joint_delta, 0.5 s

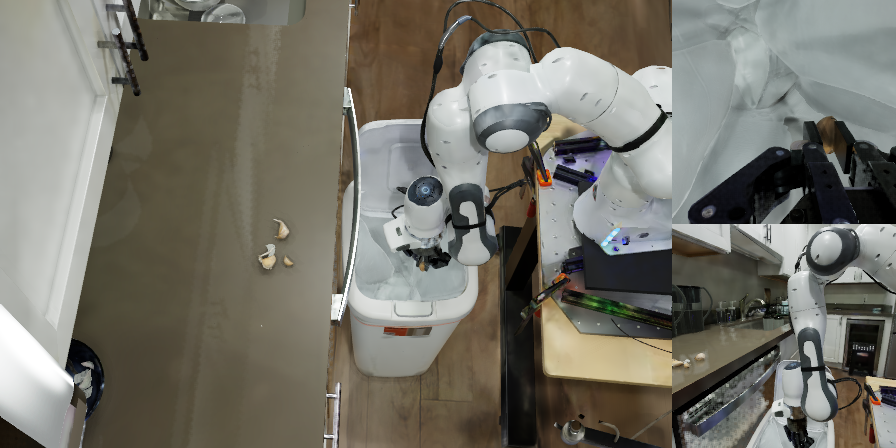R joints 4 54 1 -138 -2 187 -59, 365 38 -366, -9 0 -100, -91 41 9, 17. Camera 525 849 1403, 3 -45 -89, -100 -8 1

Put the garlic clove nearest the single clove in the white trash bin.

R509542496521503536504483
